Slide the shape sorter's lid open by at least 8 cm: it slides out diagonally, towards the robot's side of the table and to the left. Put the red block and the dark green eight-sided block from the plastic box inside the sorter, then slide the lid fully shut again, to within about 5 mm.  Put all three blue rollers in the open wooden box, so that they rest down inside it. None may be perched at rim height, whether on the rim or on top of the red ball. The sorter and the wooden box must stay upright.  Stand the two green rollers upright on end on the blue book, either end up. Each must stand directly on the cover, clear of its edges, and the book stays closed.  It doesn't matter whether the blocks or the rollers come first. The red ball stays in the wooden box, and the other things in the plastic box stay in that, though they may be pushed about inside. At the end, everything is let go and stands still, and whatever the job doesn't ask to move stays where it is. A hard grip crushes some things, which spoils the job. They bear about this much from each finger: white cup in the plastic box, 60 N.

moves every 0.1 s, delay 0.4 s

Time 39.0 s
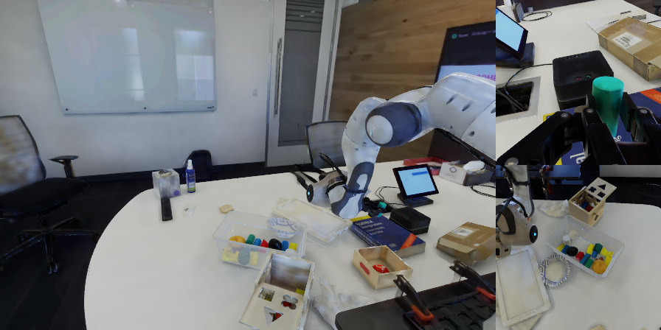C520 R650633491594526524521513403028e599521402

R508509504495491502490
R508509503495492502490
R507509503495492502490
R506509503495492502490
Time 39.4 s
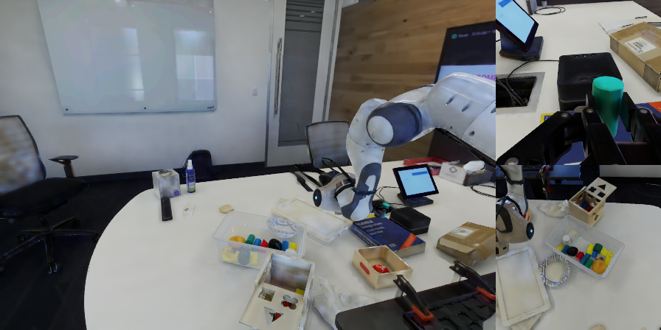C520 R653634493592526529529506404028e600521403

R506509502495493502490
R503509501496494503490
R501508500497495503490
R499507500498496503490
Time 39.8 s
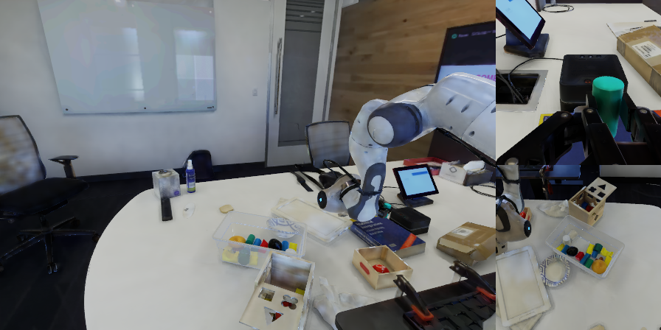C520 R656635494591526533534502406028e601521403

R498507499499496503490
R497507499499497503490
R497507499499497503490
R498505499499497503490
